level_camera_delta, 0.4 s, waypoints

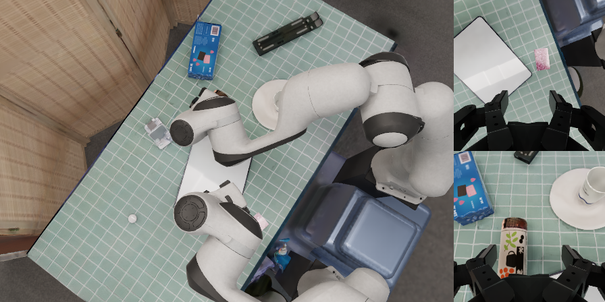R -31 1220 347, 26 87 43, 85 2 -53, 85. L -11 1058 6, 18 98 -1, 54 -11 -83, 55. Camera 1371, 0 99 17, 100 0 0

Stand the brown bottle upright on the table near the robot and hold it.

R464511490486499506500 L511506496502507514499
